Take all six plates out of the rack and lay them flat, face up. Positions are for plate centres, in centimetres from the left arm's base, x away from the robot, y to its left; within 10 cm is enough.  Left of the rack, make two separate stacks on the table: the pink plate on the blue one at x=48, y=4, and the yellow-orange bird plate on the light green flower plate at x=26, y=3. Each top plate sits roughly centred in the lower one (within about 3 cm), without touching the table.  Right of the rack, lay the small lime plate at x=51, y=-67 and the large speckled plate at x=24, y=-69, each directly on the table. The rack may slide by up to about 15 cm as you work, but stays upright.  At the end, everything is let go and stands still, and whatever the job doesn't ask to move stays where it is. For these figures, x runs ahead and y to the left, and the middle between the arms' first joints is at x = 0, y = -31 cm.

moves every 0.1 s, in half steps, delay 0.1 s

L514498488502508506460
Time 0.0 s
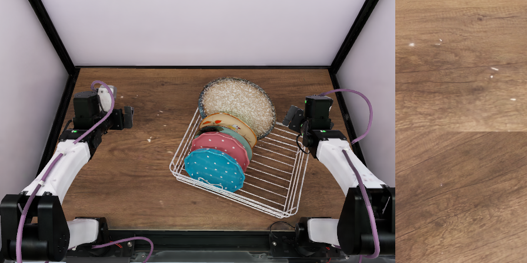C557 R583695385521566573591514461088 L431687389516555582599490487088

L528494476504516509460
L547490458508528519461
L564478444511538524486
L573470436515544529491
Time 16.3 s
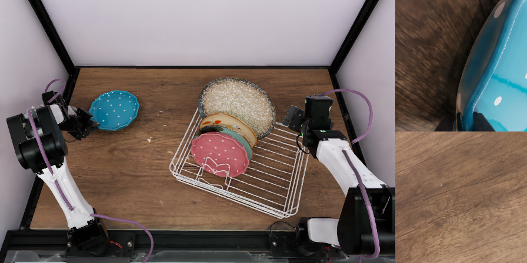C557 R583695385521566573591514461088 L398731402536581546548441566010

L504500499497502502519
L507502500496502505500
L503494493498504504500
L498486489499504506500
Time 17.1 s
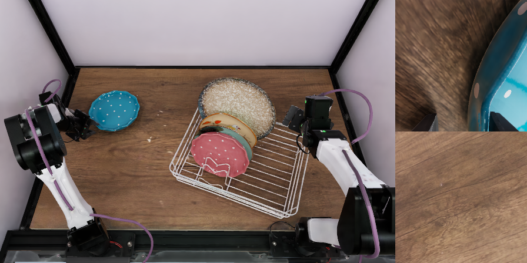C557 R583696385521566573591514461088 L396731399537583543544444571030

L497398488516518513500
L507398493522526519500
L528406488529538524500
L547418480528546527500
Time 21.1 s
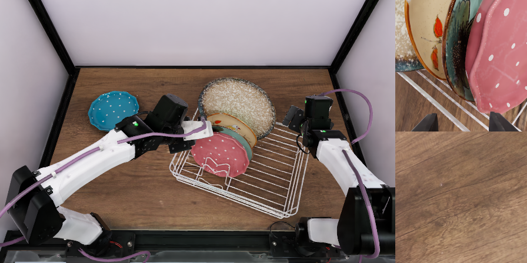C557 R583696385521566573591514461088 L492682362548573549520545413030

L532482493520520511500
L532482493518518509500
L527484494517518510500
L527484494517516510500
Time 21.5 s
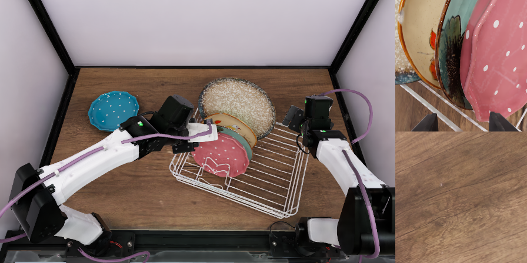C557 R583696385521566573591514461088 L495681361548573548513549414030

L527484494517516510500
L525486495516516509500
L519488496513514505500
L513488498512510504500
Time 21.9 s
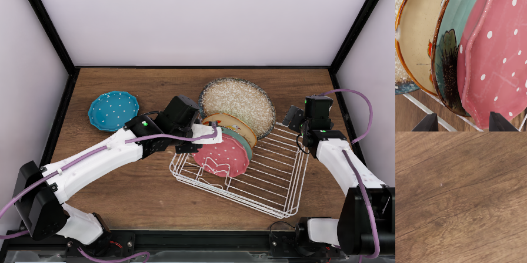C557 R583696385521566573591514461088 L498681361548573548507551415030

L513488498511508502500
L512488499511508502500
L513488498511508502500
L513488498511508502500
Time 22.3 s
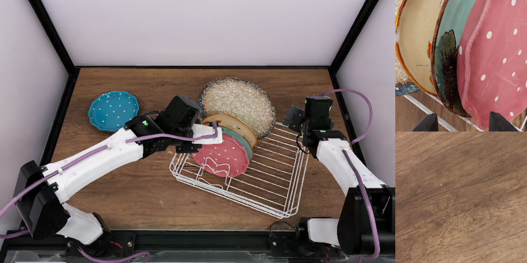C557 R583696385521566573591514461088 L498681361548573548506552415030

L512488499510506500500
L508490502509504499500
L506490505506502498500
L503492505
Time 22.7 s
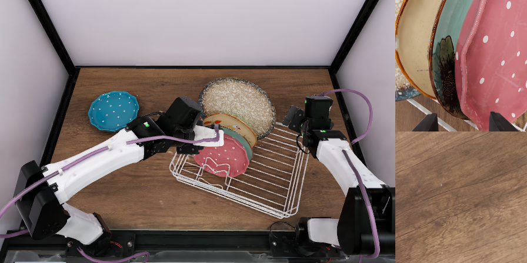C557 R583696385521566573591514461088 L499680360548573549502555416030

L501494502
L501496502
hold
hold
